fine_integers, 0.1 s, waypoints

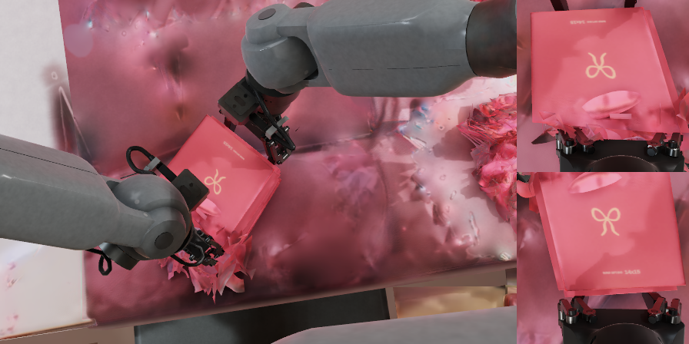R 417 -5 10, -12 14 -98, 76 66 0, 80. L 293 92 11, 12 -14 -98, -75 -66 0, 80. Camera 116 16 1076, 24 -3 -97, -11 -99 0
41684,-520,981,-12329,-27022,-1118,8007,29267,9179,1137,27800,-12596,2573,8043

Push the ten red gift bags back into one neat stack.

41229,-74,1098,-12167,-26940,-1175,8104,29722,8910,1231,27810,-12564,2873,8056
